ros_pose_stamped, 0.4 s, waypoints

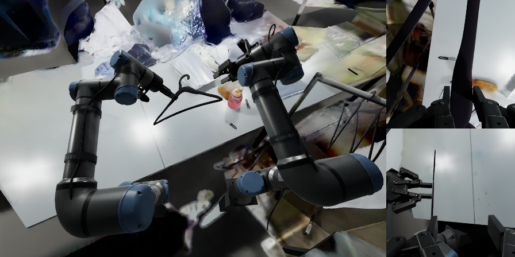R 408 -178 542, 9 76 -65, 22 -65 -73, 60. L 404 40 453, 13 -55 -83, 81 54 -23, 29. Camera -181 -19 1086, 52 -3 -85, -8 -100 -1
right_pose: {position: {x: 0.4083, y: -0.1784, z: 0.5418}, orientation: {x: -0.904, y: -0.080, z: -0.087, w: 0.410}}
right_gripper: {position: 0.0602}
left_pose: {position: {x: 0.4040, y: 0.0403, z: 0.4534}, orientation: {x: 0.424, y: 0.856, z: -0.228, w: 0.186}}
left_gripper: {position: 0.0289}

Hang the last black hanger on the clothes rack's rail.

right_pose: {position: {x: 0.3902, y: -0.0775, z: 0.5128}, orientation: {x: -0.877, y: -0.102, z: 0.057, w: 0.466}}
right_gripper: {position: 0.0599}
left_pose: {position: {x: 0.4040, y: 0.0403, z: 0.4533}, orientation: {x: 0.424, y: 0.857, z: -0.228, w: 0.186}}
left_gripper: {position: 0.0000}
